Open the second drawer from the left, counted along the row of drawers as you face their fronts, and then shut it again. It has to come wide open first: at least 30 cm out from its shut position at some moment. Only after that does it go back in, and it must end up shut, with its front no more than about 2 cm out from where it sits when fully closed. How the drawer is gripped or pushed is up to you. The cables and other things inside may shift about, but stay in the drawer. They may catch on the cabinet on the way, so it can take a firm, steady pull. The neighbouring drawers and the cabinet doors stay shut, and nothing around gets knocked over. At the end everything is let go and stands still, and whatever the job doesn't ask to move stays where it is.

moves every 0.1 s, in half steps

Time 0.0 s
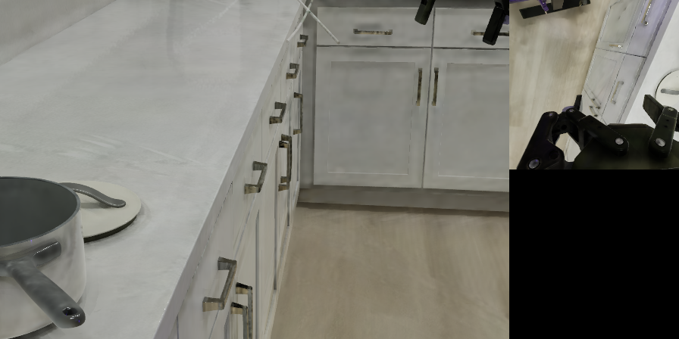C520 R556552497471596496406471482087e599487381

R492528510500502508500
R485556517500504518500
R479580527499506527500
R483574526499504525500
R481576528501504524492
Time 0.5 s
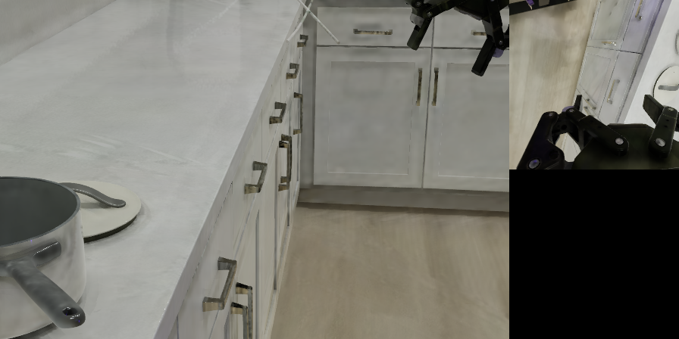C520 R553562500462592496409462486086e599487384

R477574529502504528492
R471580530502504530493
R478566525503504526500
R479570529503504524495
R476572531503504526495
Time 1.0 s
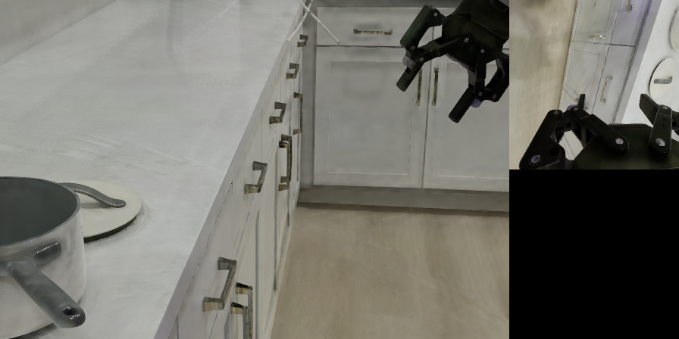C520 R549576504447585497416447489076e597487390

R472580534502504530500
R480570531503504524500
R480574533503504524500
R478576535503506524500
R475582538504506528500
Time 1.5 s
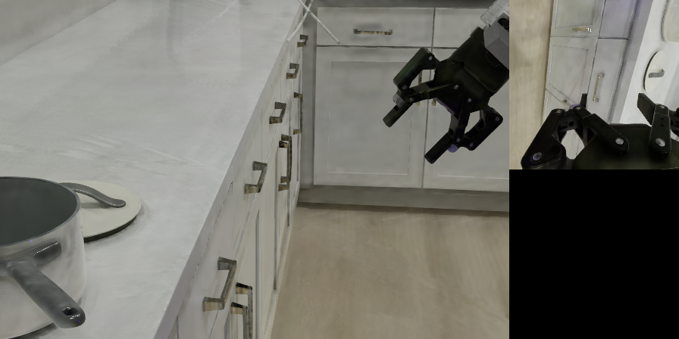C520 R545589508433574498426433492073e593487401

R482570532502504522500
R482576534502504522492
R477576537503506524492
R473580540502506528494
R478566535500502522500
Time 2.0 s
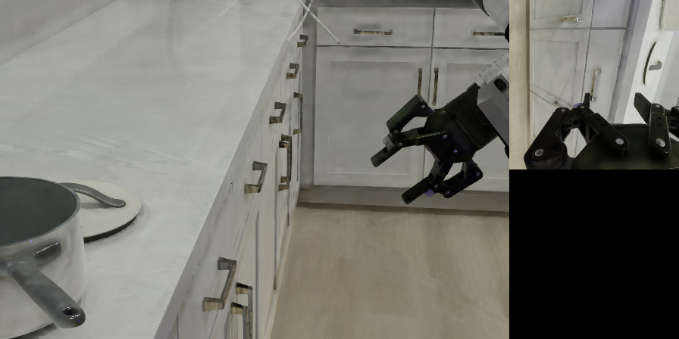C520 R540604512423564501436423495065e587491414

R479568539501502524496
R476568546501502526500
R473574548502504530500
R480564543503502526500
R476568544503502526500
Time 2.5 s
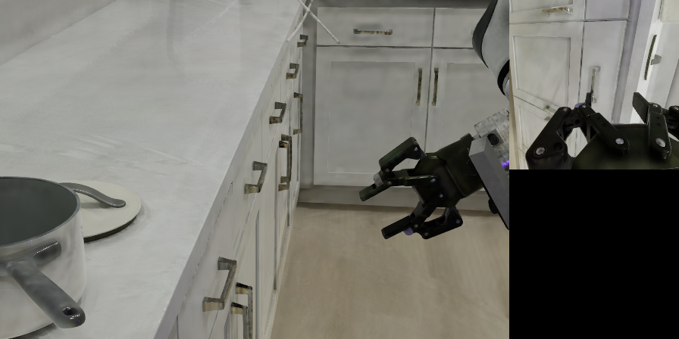C520 R536618516414552503448414497061e581498430

R469570547504504528500
R463574550502504532500
R470564543503504526500
R468568543501504526492
R462566546502504528492
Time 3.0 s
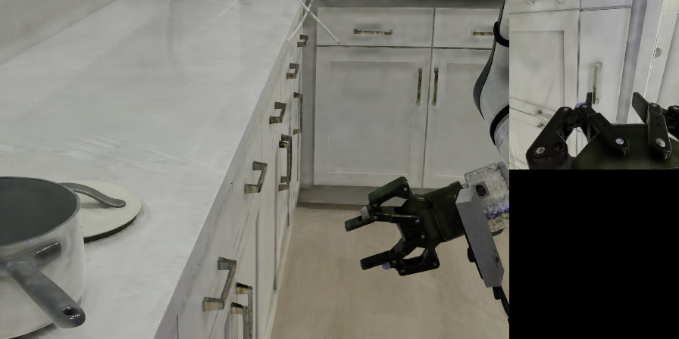C520 R531631520408538506462408499057e577510444

R455568550502504532493
R462558544504504528500
R456560546504504528500
R450558547504504530500
R440558549505506534500
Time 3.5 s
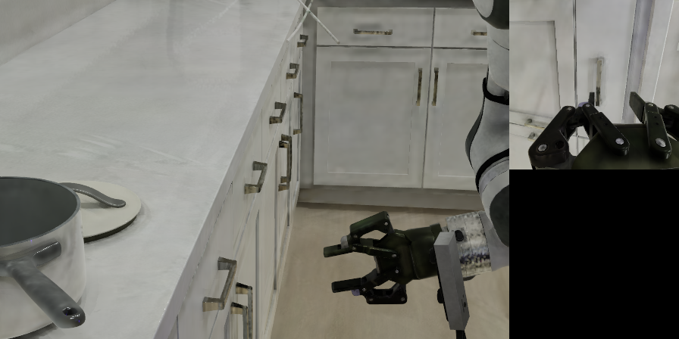C520 R522643525403523509477403501053e576525456

R451548542504504528500
R443544542504506530492
R435536544504506532492
R424530546503506534494
R436524539504506528500
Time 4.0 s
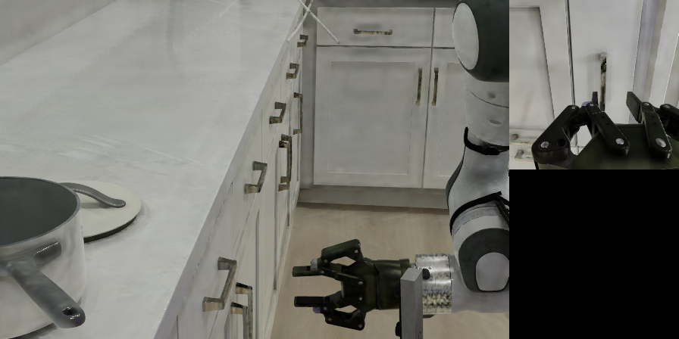C520 R510651529401508512492400502045e575540463

R432518538504504520500
R426510537505504513500
R414504538504502509500
R427502533505502505500
R420506530
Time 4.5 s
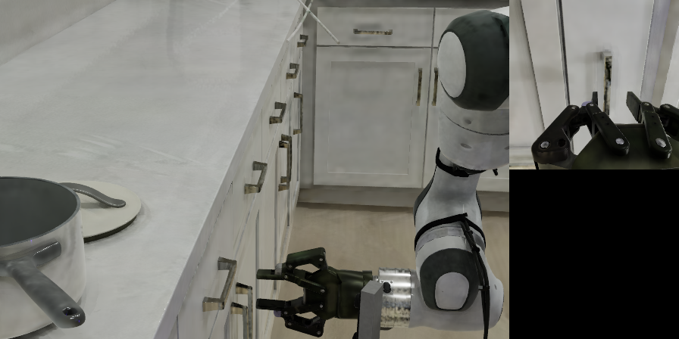C520 R496653533401500512500400501045e572548465

R416506531
R432506528
R440506526
R450506524
R466506523498502500460
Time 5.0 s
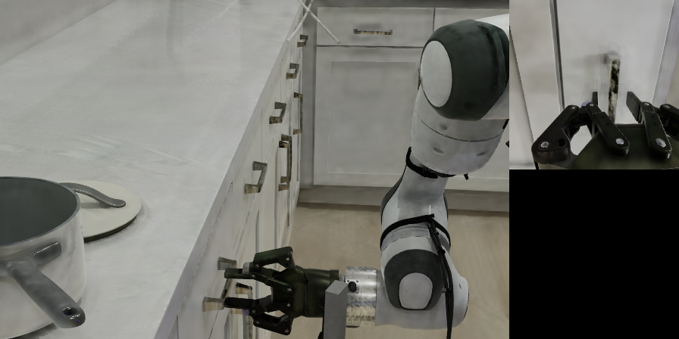C520 R485653534401500512500400499044e567551465

R480504520498502500460
R490504520496504501460
R494504520496504501468
R495502517498504500478
R495502517498504498487
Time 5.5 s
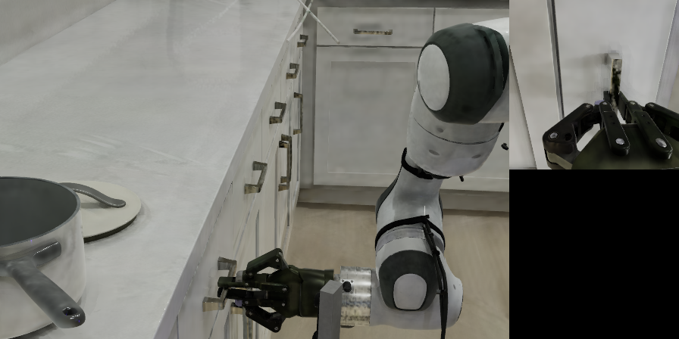C520 R483653535401500512500400499013e567552465

R495502517498504498487
R495502517498504498487
R495502517
R495502517
R495502517
R495502517
R523502514
R549502511
R575502505
R602502502
R624502500
R636502497
R640502496
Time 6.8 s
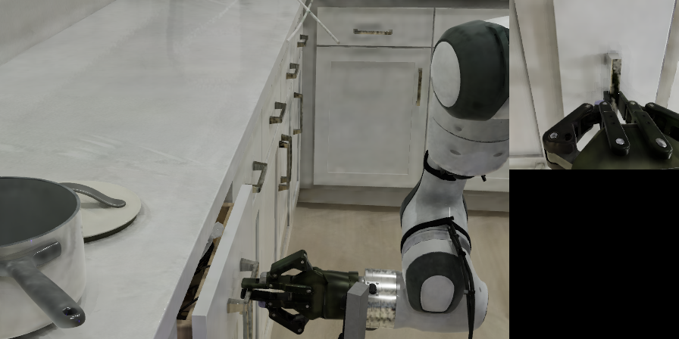C520 R494653533401498511502400500013e571551466

R636502497499504496490
R632502498499506496490
R626502499499506496490
R624502500499506496490
R622502500499506496490
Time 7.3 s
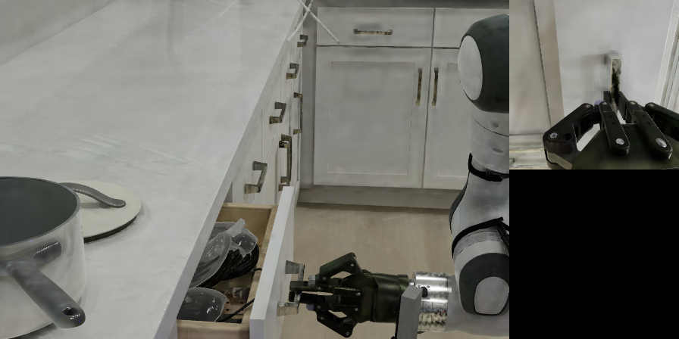C520 R512653531401498511502400500013e579549467

R624502500499506496490
R628502499499506496490
R630502498499506494490
R632502498499506494490
R632502498499506494490
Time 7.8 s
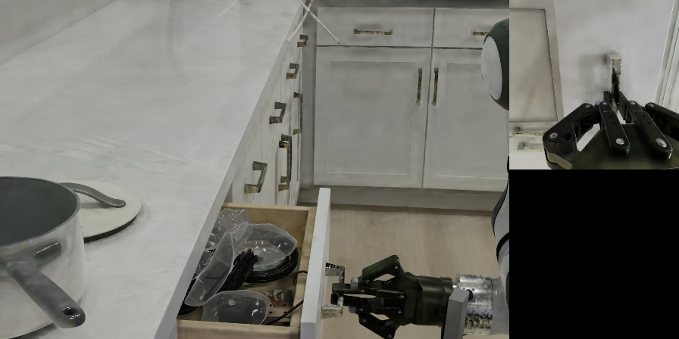C520 R528653529401498511502400500013e585548467

R632502498499506494490
R632502498499506494490
R636502497499506494490
R660502494499506496490
R660502492499506496490
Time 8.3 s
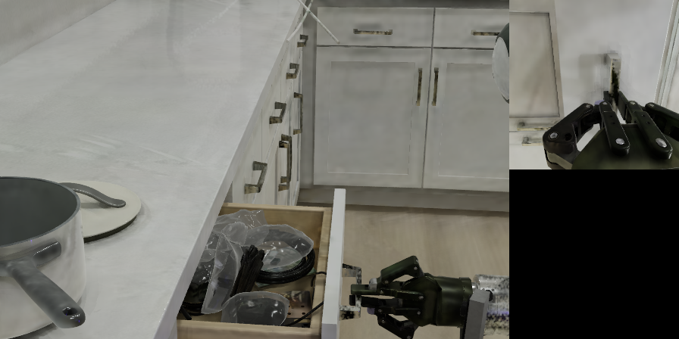C520 R533653528401498510502400500013e588548468

R500500500500500500490
R500500500
R498500502
hold
R473500506500502498490
